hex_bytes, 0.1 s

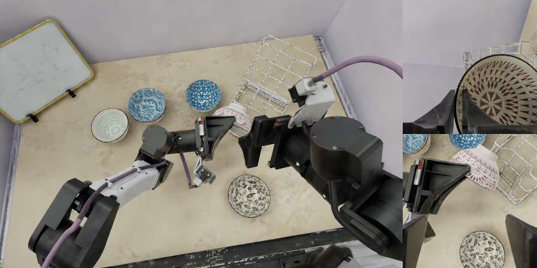R 122 452 174, -35 53 78, 94 23 26, 87. L 71 550 247, 99 -11 7, 11 99 2, 6. Camera 738, -1 93 37, 100 1 0

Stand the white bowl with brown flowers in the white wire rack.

80080080080080080000080B80F8197FC832844FFF
